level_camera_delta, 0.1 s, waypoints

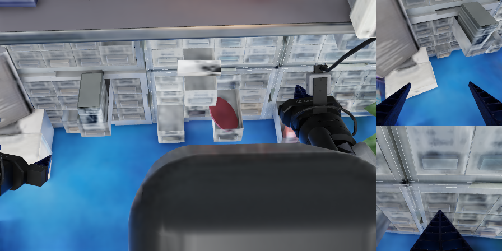R 240 797 627, -10 29 95, 99 0 11, 0. L -316 762 443, 19 61 77, 97 -2 -23, 103. Camera 944, 0 83 55, 100 0 0

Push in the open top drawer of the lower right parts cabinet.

R500506475500500500540
